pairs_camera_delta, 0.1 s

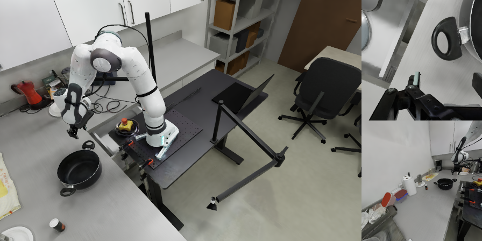R -638 86 1314, -1 70 72, -34 67 -66, 71. Camera 1187, 0 -69 -72

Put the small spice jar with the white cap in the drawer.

position x=-6 y=+25 z=-38 rotation rx=+0.0 ry=+0.2 rz=-0.5 grip=+1
